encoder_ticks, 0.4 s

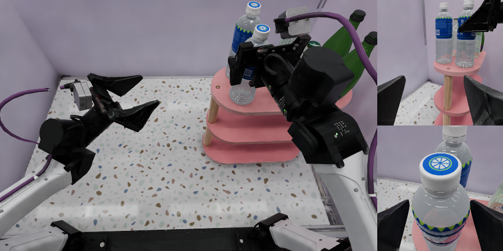R joints 22 64 91 -26 10 0, 328 -198 494, 97 22 -1, 22 -98 -1, 86. L joints -29 69 44 58 27 -16, 288 49 425, 43 -76 49, -87 -50 0, 86. Camera -84 -36 838, 55 -3 -84, -4 -100 2
2301,2779,3081,1747,2158,2052,86,1721,2829,2553,2702,2357,1861,86

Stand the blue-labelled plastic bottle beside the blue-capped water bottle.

2320,2731,3075,1668,2196,2048,86,1721,2829,2553,2702,2357,1861,86
